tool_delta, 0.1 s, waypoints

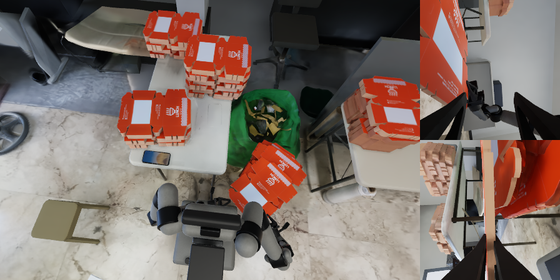R 406 1424 96, -29 14 95, 6 99 -13, 7. L 150 1360 181, 98 -13 18, -12 -99 -6, 54. Camera 1244, 2 91 41, 100 -2 0

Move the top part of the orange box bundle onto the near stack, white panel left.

R499491513511513500493 L487476504512489501501
